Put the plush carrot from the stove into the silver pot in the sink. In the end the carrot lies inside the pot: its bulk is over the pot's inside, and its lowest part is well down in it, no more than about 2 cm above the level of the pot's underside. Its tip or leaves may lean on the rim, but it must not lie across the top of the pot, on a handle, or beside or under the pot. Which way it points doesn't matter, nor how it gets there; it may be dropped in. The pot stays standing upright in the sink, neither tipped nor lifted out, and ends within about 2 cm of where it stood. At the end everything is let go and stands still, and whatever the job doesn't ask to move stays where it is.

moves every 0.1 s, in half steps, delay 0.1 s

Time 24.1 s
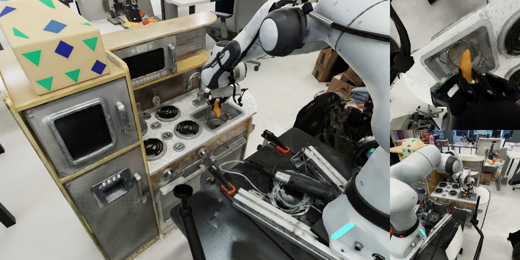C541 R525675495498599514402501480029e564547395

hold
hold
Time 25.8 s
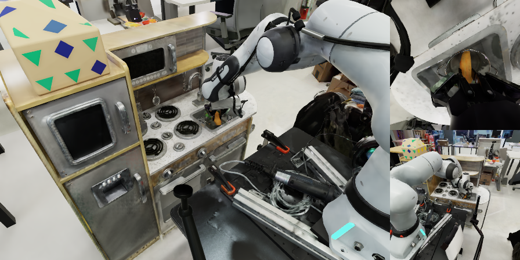C541 R527690491499599511402501480028e564557395

R492518523507500503490
R492516520507500503490
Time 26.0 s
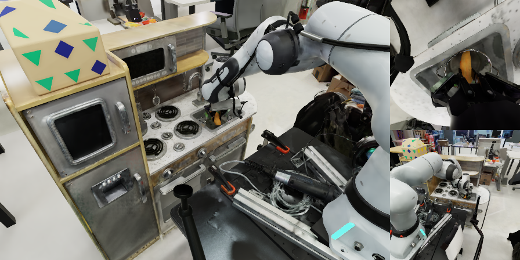C541 R527691491499599511402501480029e564559395

R494514519507500503490
R493516517505500504490
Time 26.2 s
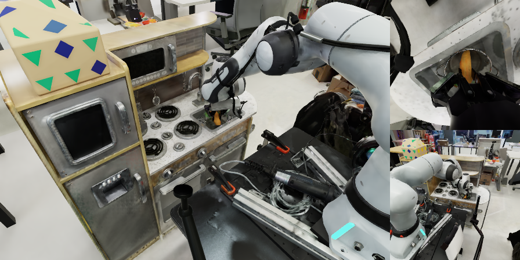C541 R527691491499599511402501480029e564559395

R494514516
R494508516
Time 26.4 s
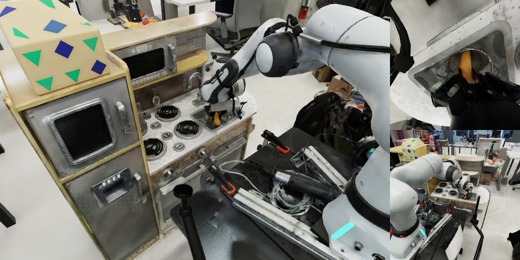C541 R526692492499599512402501480029e564561395

R496502512
R497498510
